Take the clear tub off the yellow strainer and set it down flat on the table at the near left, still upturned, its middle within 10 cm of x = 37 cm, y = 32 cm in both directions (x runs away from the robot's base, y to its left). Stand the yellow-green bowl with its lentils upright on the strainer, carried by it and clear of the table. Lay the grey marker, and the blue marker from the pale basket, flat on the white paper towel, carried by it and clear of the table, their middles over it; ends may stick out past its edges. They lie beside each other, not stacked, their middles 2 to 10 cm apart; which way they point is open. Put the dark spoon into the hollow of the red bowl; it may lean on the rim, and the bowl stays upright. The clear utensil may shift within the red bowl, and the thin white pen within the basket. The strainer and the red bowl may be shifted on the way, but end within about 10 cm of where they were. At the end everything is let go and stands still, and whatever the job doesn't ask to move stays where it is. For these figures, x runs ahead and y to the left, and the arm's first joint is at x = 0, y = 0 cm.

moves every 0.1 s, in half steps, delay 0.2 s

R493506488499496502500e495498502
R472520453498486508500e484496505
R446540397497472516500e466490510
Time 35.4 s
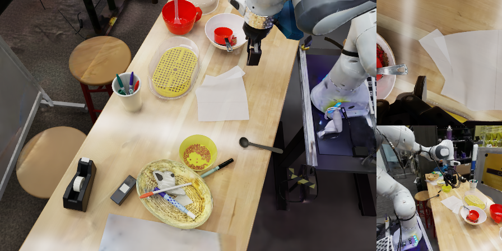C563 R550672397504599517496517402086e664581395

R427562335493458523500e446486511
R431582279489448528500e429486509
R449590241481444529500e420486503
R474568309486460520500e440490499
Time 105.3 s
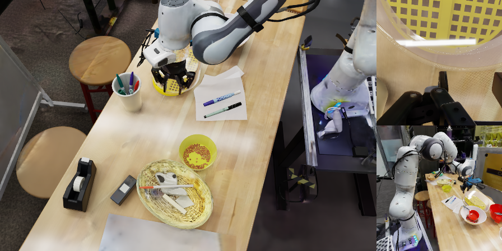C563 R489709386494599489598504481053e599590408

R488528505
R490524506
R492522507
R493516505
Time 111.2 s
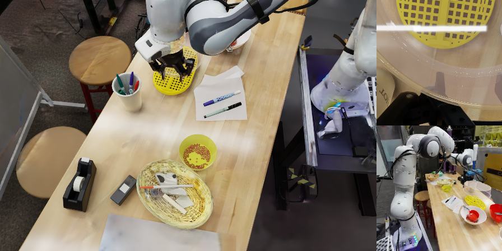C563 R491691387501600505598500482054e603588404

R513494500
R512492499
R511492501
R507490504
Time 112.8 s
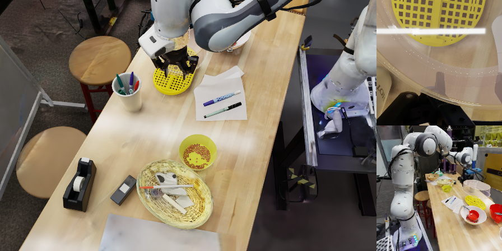C563 R493688387501600504598500482054e606586403

R496504498
R498502499
hold
hold
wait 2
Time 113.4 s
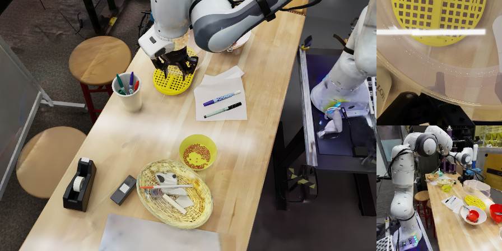C563 R493689386501600503598500482054e606586402

R511500472
R527502446
R539504421500502500490
R538502432
R544500433502506501490
R551498434504506502490
R556496427504508502490
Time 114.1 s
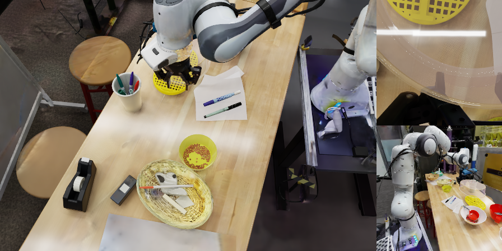C563 R496690376501600502599499483054e606586401

R550496444504506502490
R552494441504506502490
R552496439504506502490
R556496427503508504490
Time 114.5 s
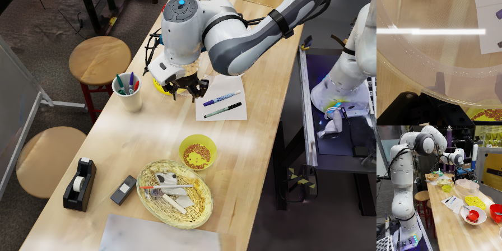C563 R501691366502600502598499482054e608585398

R548496443503506504490
R549496442504506502490
R550496440504506502490
R555498429504508502490
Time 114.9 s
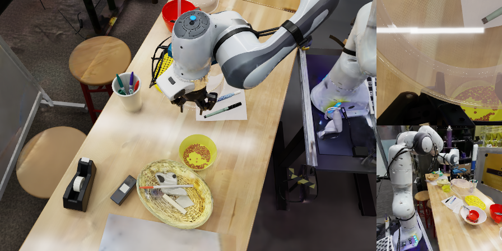C563 R506691355502600502598499481054e611584396

R545496444504506502490
R549496442503506504490
R548496439503506504490
R552496430503508504490
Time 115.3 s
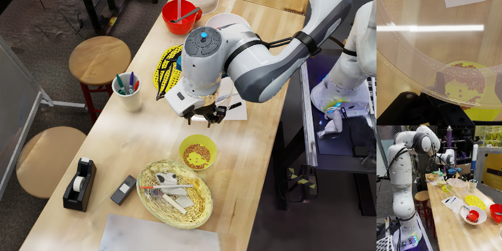C563 R512692345502600502598498481054e612584394

R544496446503506504490
R546496442504506502490
R547496441504506502490
R550498431504506502490
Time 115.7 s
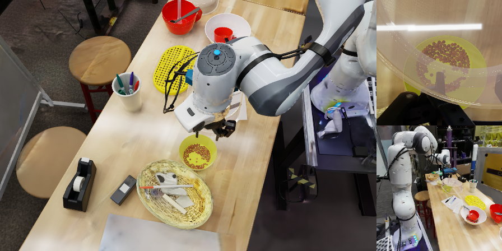C563 R518692335502600501598498480054e613584392

R543498445504506502490
R542500443504506502490
R541502440505506503490
R546504429505506503490
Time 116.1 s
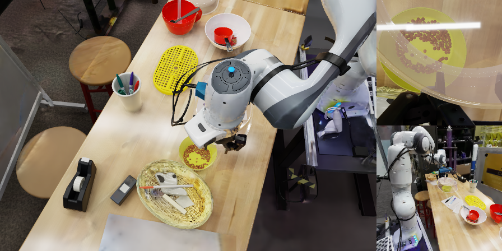C563 R524692325502600501598498479054e614584390

R535504443505504503490
R532504440505504503490
R529504436504504504490
R531504424503506504490
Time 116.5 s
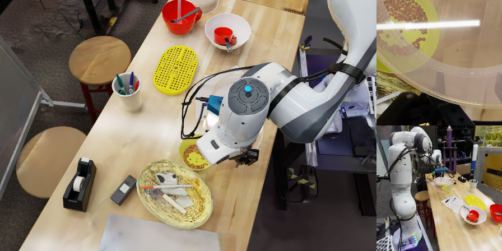C563 R531693315502600501597498477054e614584388

R522502437503504504490
R524506434503504504490
R523512431504504504490
R528518420505504503490
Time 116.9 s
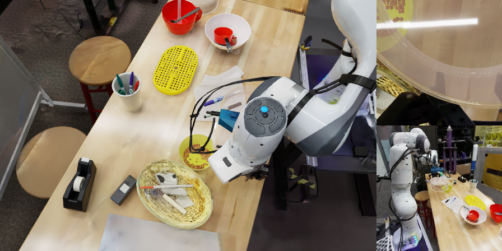C563 R537694306502600501597498477054e613585386

R520516436
R510538452
R501560471
R495578478
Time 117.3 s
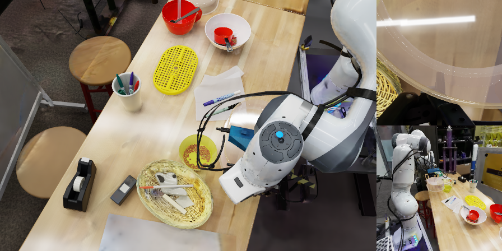C563 R542696296502600501597499476054e609587383

R495566482
R495566488
R494556495503504504490
R492550498504504506490
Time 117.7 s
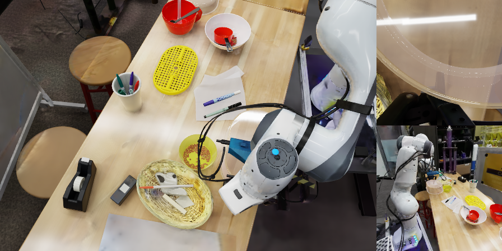C563 R543706293503600501597498476054e603591381

R493546501504504506490
R496540503504502506490
R498534504504502506490
R497528505504502506490
